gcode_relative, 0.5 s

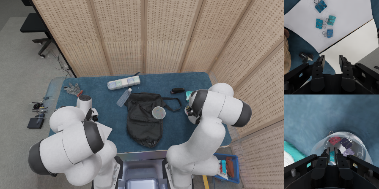R 426 -429 29, 14 -25 -96, -40 87 -28, 10. L 225 426 109, -33 28 -90, -84 -53 14, 34. Camera -96 2 1160, 51 0 -86, 0 -100 0

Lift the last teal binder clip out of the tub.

T1 G91 G1 X-2.1 Y-0.9 Z0.7 A-0.2 B0.2 C-0.2 S10.1
